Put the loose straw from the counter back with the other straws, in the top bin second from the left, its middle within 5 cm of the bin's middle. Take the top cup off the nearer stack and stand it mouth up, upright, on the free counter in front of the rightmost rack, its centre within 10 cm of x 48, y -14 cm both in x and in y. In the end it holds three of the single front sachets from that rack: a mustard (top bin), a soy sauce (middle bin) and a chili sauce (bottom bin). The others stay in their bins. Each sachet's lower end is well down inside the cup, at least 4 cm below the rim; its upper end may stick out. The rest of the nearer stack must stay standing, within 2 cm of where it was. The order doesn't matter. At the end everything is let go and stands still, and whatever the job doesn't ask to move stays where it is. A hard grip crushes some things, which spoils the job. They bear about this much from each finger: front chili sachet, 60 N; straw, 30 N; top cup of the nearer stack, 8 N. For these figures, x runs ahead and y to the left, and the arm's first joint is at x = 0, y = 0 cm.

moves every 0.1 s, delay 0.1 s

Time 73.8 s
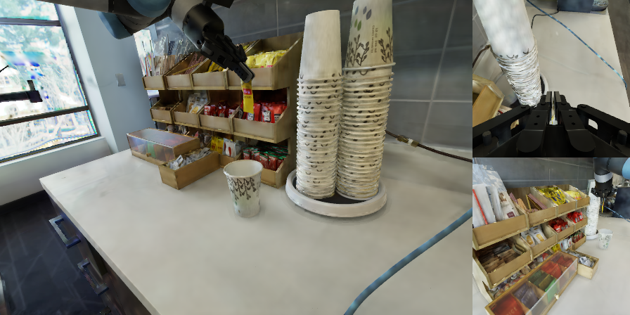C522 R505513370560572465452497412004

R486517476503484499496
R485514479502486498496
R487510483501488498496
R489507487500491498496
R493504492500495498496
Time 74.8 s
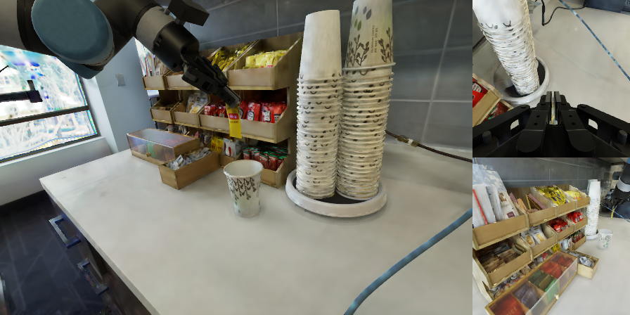C522 R499520362568571479471500404004

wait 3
R505525504499500503496
R514582511498500510496
R516632514496500516496
R509624511497500515496
R502567504498500508496
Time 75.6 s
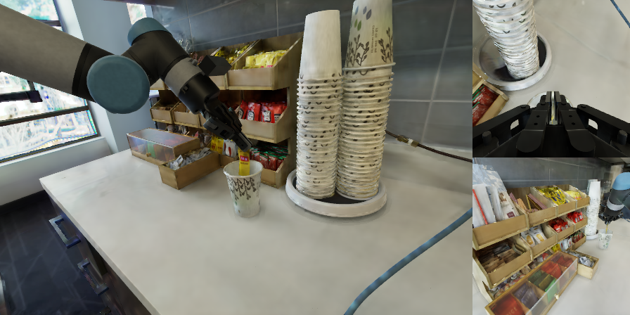C522 R503556366556579477471492405004

R500520501
hold
hold
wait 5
R499500500500500500514
R499500500500500500507
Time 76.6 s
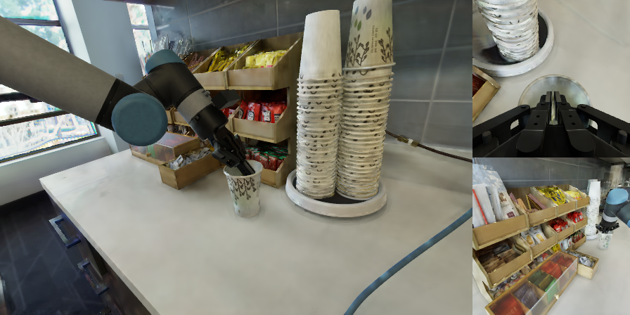C522 R503560366554580476471491405004

R500500500500500500507
hold
hold
hold
hold
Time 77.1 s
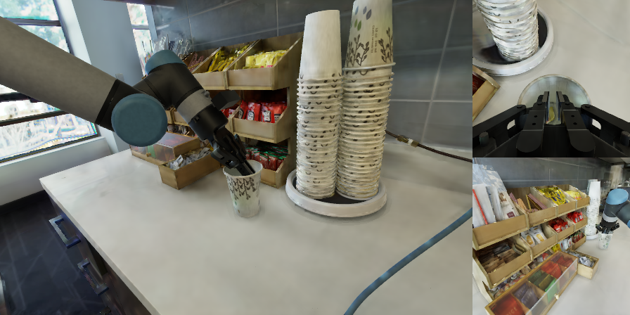C522 R503561366554580476471491405011

hold
hold
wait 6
R500492502501498500500
R499472505503490497500
R497447509506481494500
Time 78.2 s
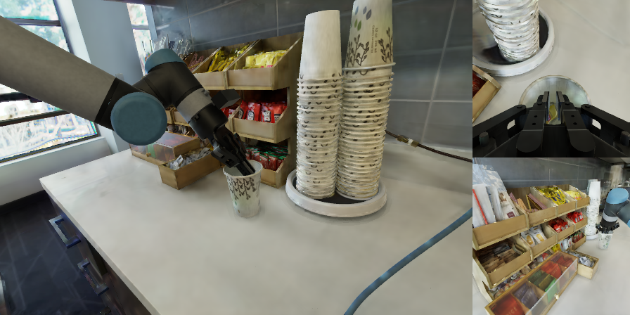C522 R503557367556580479475493403011

R493430510506475490500
R490431509504476489500
R491450506502483490500
R495477502501492495500
R498495500
